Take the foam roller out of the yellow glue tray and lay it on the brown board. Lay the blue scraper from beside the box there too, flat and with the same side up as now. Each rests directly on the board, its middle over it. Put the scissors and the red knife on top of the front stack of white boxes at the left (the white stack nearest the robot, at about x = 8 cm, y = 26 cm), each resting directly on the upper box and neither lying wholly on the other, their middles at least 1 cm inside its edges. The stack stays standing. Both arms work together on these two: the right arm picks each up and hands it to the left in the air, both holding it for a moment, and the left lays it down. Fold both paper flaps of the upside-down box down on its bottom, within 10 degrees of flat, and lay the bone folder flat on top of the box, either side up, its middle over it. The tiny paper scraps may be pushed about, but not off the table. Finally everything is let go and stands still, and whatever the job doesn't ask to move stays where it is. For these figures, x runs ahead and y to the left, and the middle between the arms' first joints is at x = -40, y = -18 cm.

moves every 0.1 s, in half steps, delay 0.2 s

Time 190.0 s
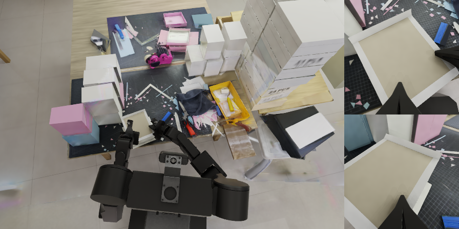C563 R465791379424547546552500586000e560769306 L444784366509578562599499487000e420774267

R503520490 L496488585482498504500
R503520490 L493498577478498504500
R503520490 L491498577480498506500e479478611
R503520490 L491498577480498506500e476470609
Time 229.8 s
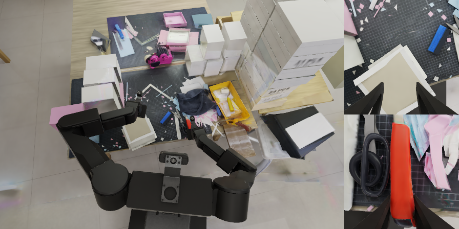C563 R533814377490592537597501524031e593754309 L453770390505595530598500483046e388704343

R500452496
R500434496
R500426502506496501490
R505430508508496501490
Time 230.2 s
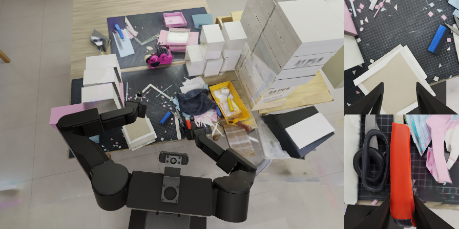C563 R532810375490594533597502524031e593754310 L453770390505595530598500483046e388704343

R505446508508498499490
R504460504506498499490
R503472506
R505478506
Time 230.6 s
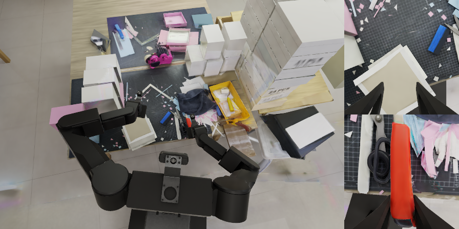C563 R532802375490594534597501525031e595752310 L453770390505595530598500483046e388704343

R507482505
R507484505
R507484505
R507484505
R505488506
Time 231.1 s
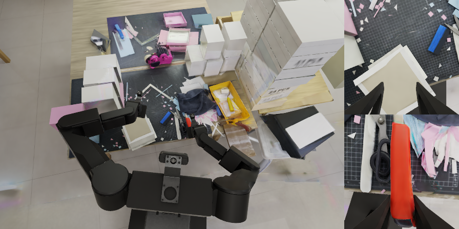C563 R532801375490593534597501525031e596751311 L453770390505595530598500483046e388704343

R502494502
hold
hold
hold
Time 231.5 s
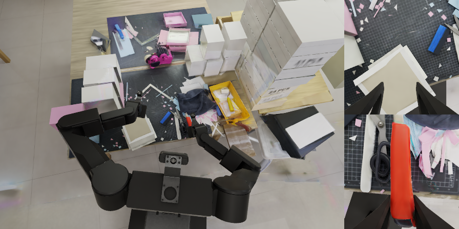C563 R532800375490593536597501526031e596750311 L453770390505595530598500483046e388704343

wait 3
R492490503501500510490 L508496501501500490500
R486480503502500520490 L516490502502502482500
R478468506503500530490 L522486502503502470500
R476462506503500536490 L528492495503504466500
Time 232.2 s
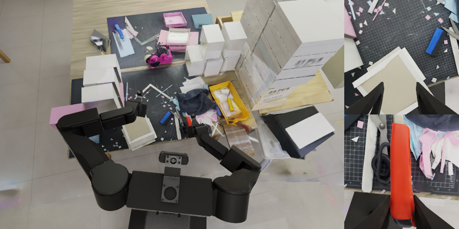C563 R531798376484592537596506526031e597750310 L455767393511594533598495482046e387706342

R474464503502498538490 L528490497502502464500
R476464502502498538490 L532486499502504462500
R478462506502500538490 L528486501502502464500
R478464506502500538490 L524490502502502464500
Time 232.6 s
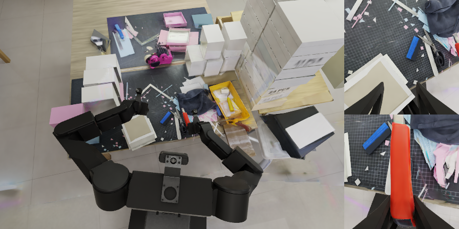C563 R525789378460583538591530529031e599751306 L463763393538586535592469476046e383710336

R476464506502500538490 L524490504502502464500
R476464504502500538490 L519492508503500466500
R476468506502500538490 L519492510503500466500e497544470
R475470506500500538490e476530476 L521492508501500464500e499548472
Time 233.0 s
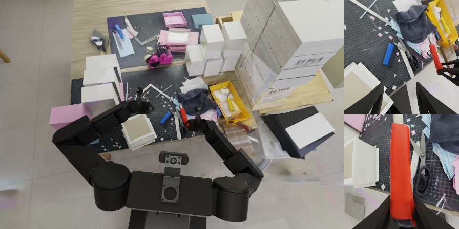C563 R520780379439569539579552532031e599754302 L471758393561571535579447470046e380716331

R471470509500502538490e468532479 L527496505500500462505
R469470509498502540490 L535494505500502462505
R473472509498500538490 L541492504500504462505
R477472512500500538490 L539494506502504462500
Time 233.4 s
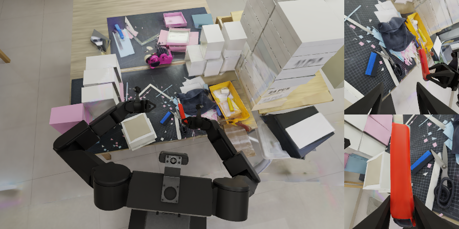C563 R514770380422549539562570536031e596757299 L475754394577552536563429467049e380723326

R475472510500500540490 L535494507500502462500
R473474511498500540490 L535498509498502462500
R473476511498500538490 L537494508500504462500
R473474513498502538490 L537494508500502462500
